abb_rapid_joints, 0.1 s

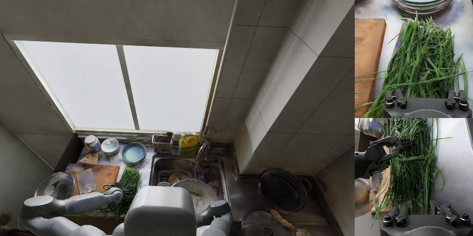R joints -24 66 -76 104 118 32 18, 267 232 249, 40 77 -50, -1 -54 -84, 38. L joints -5 -22 82 -115 -106 7 -47, 407 276 249, 50 1 -87, 2 -100 0, 68. Camera -58 -62 1542, 68 0 -73, 3 -100 3
T_ROB_R: MoveAbsJ [-23.6,66.1,-76.2,103.7,117.6,31.9,18.1], vmax, fine, tool0;
T_ROB_R: g_MoveTo 38.4;
T_ROB_L: MoveAbsJ [-5.3,-22.0,81.7,-114.6,-106.2,6.6,-47.5], vmax, fine, tool0;
T_ROB_L: g_MoveTo 67.7;

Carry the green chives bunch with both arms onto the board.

T_ROB_R: MoveAbsJ [-24.3,66.1,-75.4,103.7,116.6,31.3,19.0], vmax, fine, tool0;
T_ROB_R: g_MoveTo 24.4;
T_ROB_L: MoveAbsJ [-5.4,-22.0,81.7,-114.5,-106.3,6.7,-47.3], vmax, fine, tool0;
T_ROB_L: g_MoveTo 53.8;
